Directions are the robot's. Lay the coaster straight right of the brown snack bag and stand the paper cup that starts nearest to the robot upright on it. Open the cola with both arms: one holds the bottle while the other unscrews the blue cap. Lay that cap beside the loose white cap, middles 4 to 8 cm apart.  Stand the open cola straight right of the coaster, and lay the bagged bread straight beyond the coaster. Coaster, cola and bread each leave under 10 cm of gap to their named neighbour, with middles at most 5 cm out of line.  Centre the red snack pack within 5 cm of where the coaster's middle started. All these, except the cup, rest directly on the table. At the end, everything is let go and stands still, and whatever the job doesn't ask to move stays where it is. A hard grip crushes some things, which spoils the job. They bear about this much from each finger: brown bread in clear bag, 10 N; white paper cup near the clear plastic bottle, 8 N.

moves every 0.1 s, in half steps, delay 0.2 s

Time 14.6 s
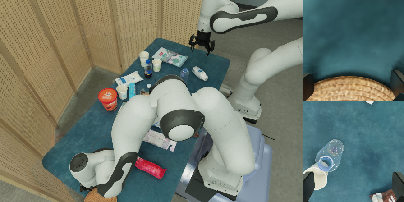C551 R573677485501600500585500448085e674591425 L436754314501600500596499527085e518612336

L494406504513482495500
L498394490522472490500
L502392475527466488500
L507412459532462486500
L511436448533460484500
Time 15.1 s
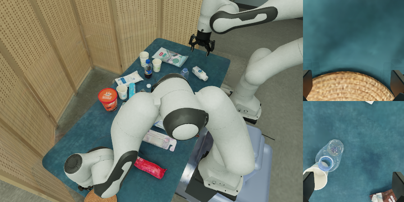C551 R573677485501600500585500448085e674591425 L436744315506599509593491536085e520609334

L511454444533458484500
L508464447531458483500
L504470451531458483500
L501474452532460481500
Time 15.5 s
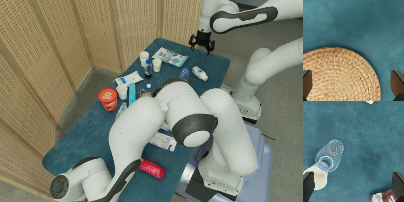C551 R573677485501600500585500448085e674591425 L439737307511595528582476552085e522608327

L499480452532460481500
L499484447532460481500
L498488445532460481500
L499490443532458481500
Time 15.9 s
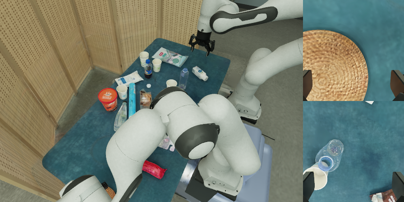C551 R573677485501600500585500448085e674591425 L442734301513588546568459561085e521610320

L497492442532458481500
L499494441532460481500
L499496441533460479500
L499498441533460479500
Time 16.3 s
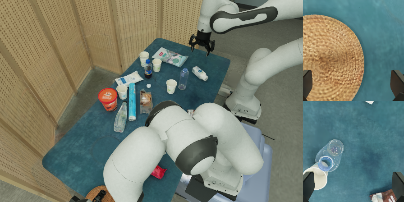C551 R573677485501600500585500448085e674591425 L443734294509578562550442565085e519616311

L498498438533460479500
L498500438533460479500
L498500438533460479500
L501498437533460479500
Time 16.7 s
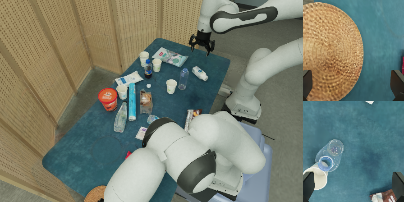C551 R573677485501600500585500448085e674591425 L445735287503566575530427562085e518623302

L500502439534460482500
L500502439534460482500
L500522445534460482500
L499540452535460480500
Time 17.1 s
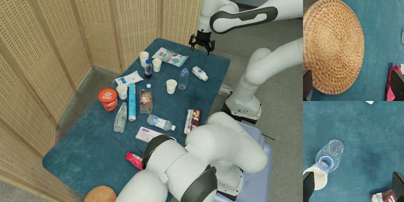C551 R573677485501600500585500448085e674591425 L447736280492553585510416553085e518631293

L493554475529470484500
L489556495523478488500
L485546509515486491500
L482532512509490493500
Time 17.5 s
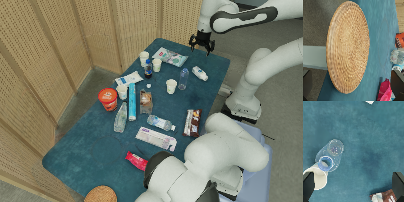C551 R573677485501600500585500448085e674591425 L448745276480541589495409541085e519639287

L482512501504494495500
L483502499
L484498497
L484498502
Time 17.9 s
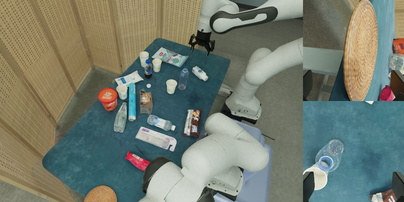C551 R573677485501600500585500448085e674591425 L447751280479537591492407536085e518645285

L485500504
L486502507
L488504508
L490504509
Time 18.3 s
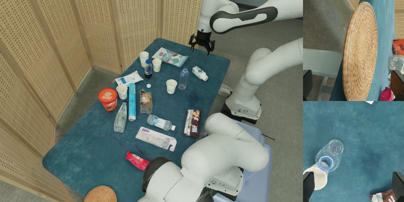C551 R573677485501600500585500448085e674591425 L446751281479537591492407536085e518645286

L493500506
L496498500
L497494497
L496494494
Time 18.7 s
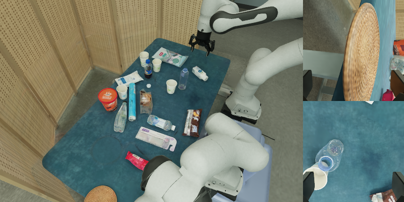C551 R573677485501600500585500448085e674591425 L445752283479537591492407536085e517645286

L497494492
L497494492
L498492495
L500490496
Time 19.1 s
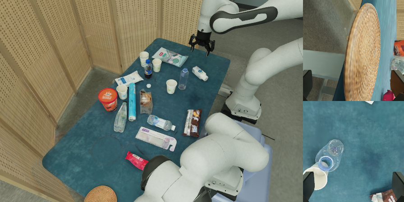C551 R573677485501600500585500448085e674591425 L444753283479538590491407537085e517645286

L501488498
L501488498
L503490499
L503494499
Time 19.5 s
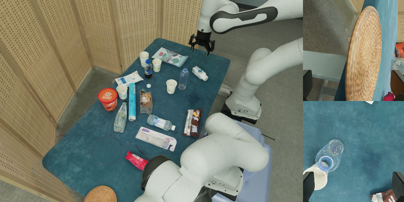C551 R573677485501600500585500448085e674591425 L444752283478538590490407537085e517645286

hold
hold
L502504501
hold
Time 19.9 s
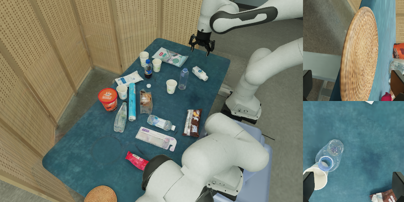C551 R573677485501600500585500448085e674591425 L444751283477538590490407536085e518644286

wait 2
L501502498500500500460
L501502498500500500460
L501502498500500500460
L502502501500500500460
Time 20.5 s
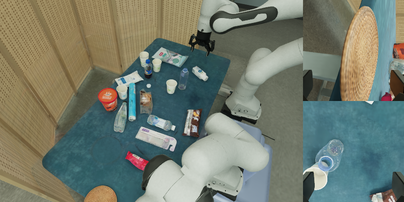C551 R573677485501600500585500448085e674591425 L444751283477538590490407536069e518644286

L502502501500500500460
L502502501500500500460
L500502500500500500471
L500502500499502502484
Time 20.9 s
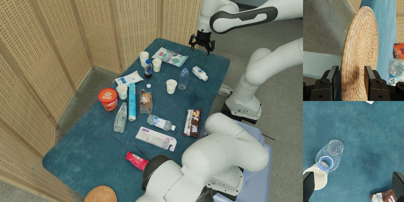C551 R573677485501600500585500448085e674591425 L444751283477537590490407536016e518644286

L501508498498500499485
L502514496496500498486
L502518496496500498487
L503518497496500498487
